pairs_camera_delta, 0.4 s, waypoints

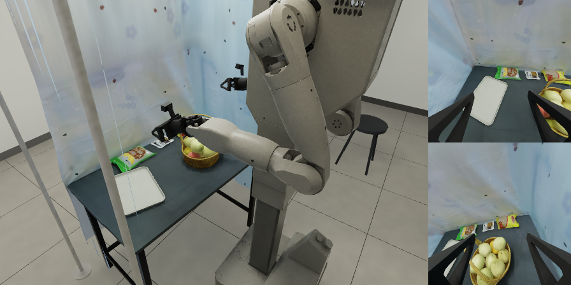R 73 -309 1508, -74 -4 67, 67 -13 73, 89. L -224 -61 1181, -75 1 66, 58 -47 67, 89. Base. Camera 1003, 0 -83 -56

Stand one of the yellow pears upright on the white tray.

L: grip=-1 | base forward=+18 left=-7 turn_left=+0.0
